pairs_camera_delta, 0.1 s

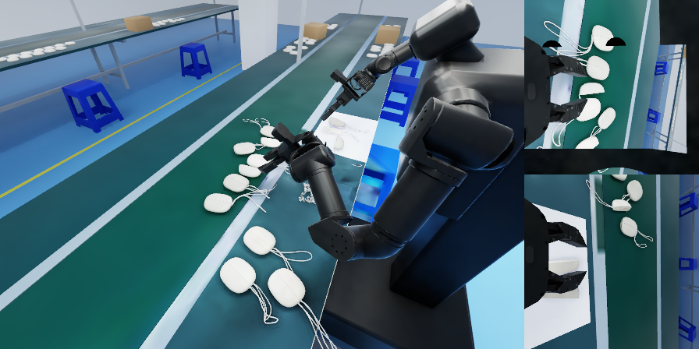R 331 -308 1242, -46 44 77, 51 -58 63, 63. L 6 -43 955, -65 30 70, 34 -71 62, 60. Camera 696, 0 -74 -67

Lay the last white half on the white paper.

R: position x=-33 y=+11 z=-16 rotation rx=-0.1 ry=-2.2 rz=-1.3 grip=+1 | L: position x=+0 y=+0 z=+0 rotation rx=-0.1 ry=+0.0 rz=+0.0 grip=-1
